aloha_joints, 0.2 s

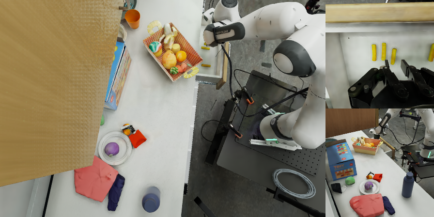R joints -22 35 -12 -116 16 152 -62, 501 -337 -90, 3 -1 -100, -28 96 -2, 34. Camera 496 343 995, 8 -18 -98, -91 -41 0
[-0.378, 0.608, -0.206, -2.023, 0.278, 2.651, -1.079, 0.39]

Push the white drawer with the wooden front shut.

[-0.353, 0.441, -0.260, -2.123, 0.222, 2.559, -1.072, 0.39]
